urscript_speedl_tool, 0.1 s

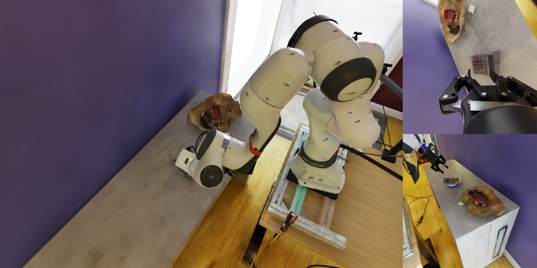R -44 890 557, -21 75 63, 30 66 -69, 59. Camera 1032, 0 79 62, 100 0 0

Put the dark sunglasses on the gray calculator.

speedl(in_tool([0.045, -0.156, 0.056, -0.59, 0.13, 0.78]), a=5)
rq_move(82)
